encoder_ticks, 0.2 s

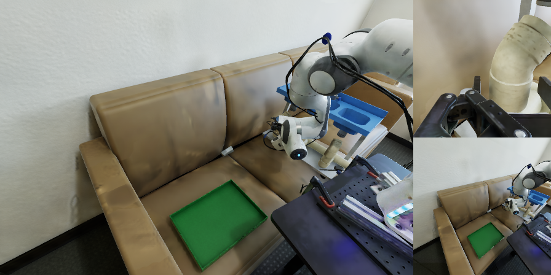R joints 13 82 -21 -96 -139 118 15, 627 -232 150, 79 -57 -20, -59 -81 -3, 71. Camera 29 642 820, 64 -40 -66, -47 -88 7
2197,2985,1809,954,465,3395,2214,71

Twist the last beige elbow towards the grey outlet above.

2201,2979,1817,948,484,3393,2203,70
